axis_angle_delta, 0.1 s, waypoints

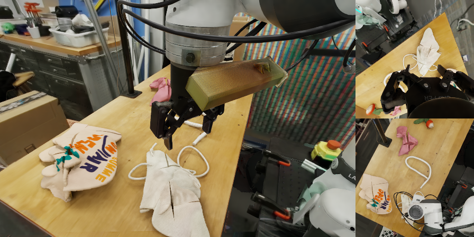R 395 293 164, 2 0 -100, 50 87 1, 84. Camera 271 540 406, 42 -70 -57, -85 -53 2

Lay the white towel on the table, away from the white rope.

position: -0.4 -0.2 0.6; rotation: 0.13 0.94 0.31 1.5
